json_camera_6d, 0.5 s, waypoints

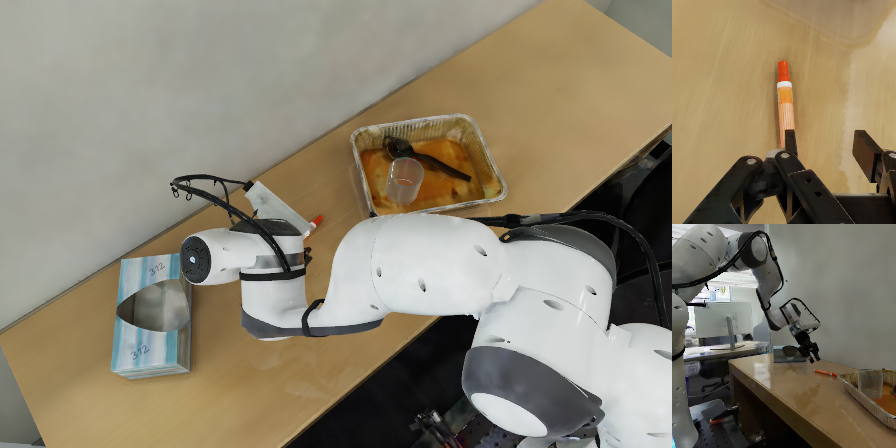R -82 43 989, 36 -3 93, 74 62 -27, 50. Camera 974, 1 -46 -89
{"arm": {"position": [-0.082, 0.043, 0.989], "rotation": [0.570, -0.782, -0.251, 0.736, 0.622, -0.266], "gripper": 0.050}}

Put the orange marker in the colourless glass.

{"arm": {"position": [-0.112, 0.056, 0.996], "rotation": [0.470, -0.836, -0.284, 0.798, 0.540, -0.269], "gripper": 0.050}}
